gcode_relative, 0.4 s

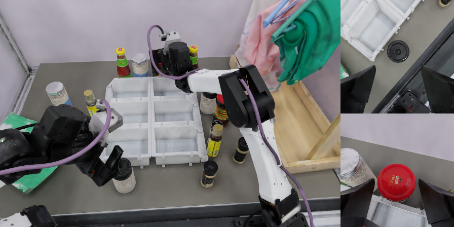R 606 -38 124, 93 27 -26, 28 -96 0, 87. L 148 132 185, 46 -54 -71, -76 -65 -1, 87. Camera -197 -7 765, 64 -4 -76, -6 -100 0

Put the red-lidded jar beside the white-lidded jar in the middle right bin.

T1 G91 G1 X0.7 Y-0.2 Z1.0 A0.0 B-0.2 C0.0 S36.2
